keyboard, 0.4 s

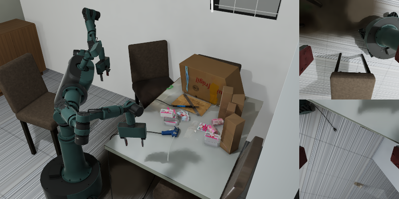R -86 1075 1117, 8 100 1, 99 -8 -15, 86. L -360 1052 1860, 3 100 -3, -35 -2 -94, 86. Base. Head -8 63. Camera 1271, 0 56 83, 100 0 0

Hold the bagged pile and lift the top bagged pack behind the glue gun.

B 20 0 0.0
